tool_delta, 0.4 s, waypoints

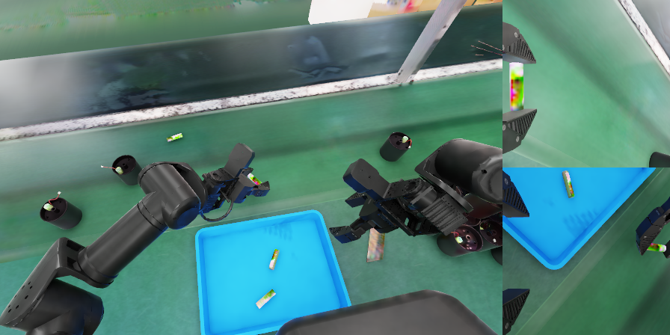R 231 633 218, -28 94 20, 58 0 81, 87. L 19 696 364, 41 75 52, 74 6 -67, 58. Camera 784, 0 87 50, 100 0 0

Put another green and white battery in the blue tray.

R500500500500500500501 L401622441477478527459
